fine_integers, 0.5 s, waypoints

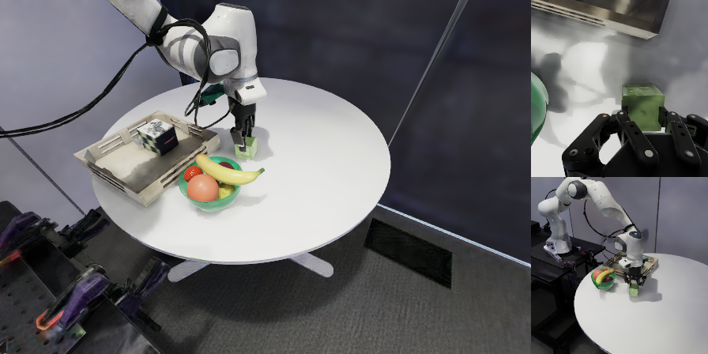R 686 -85 40, 0 -1 -100, 97 26 0, 45. Camera 241 -429 458, 60 36 -71, 53 -85 1
68618,-8514,3960,19088,24868,-102,4531

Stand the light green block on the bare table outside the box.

69044,-8449,4095,19137,24854,10,548
